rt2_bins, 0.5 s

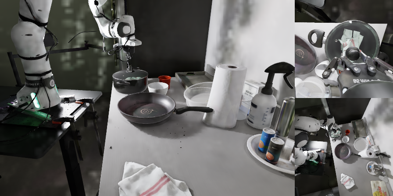R 320 465 144, 1 -1 -100, -31 95 -1, 62. Camera 671 -777 503, -17 90 -41, 98 18 -1

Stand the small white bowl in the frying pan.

0 149 127 154 125 128 128 77
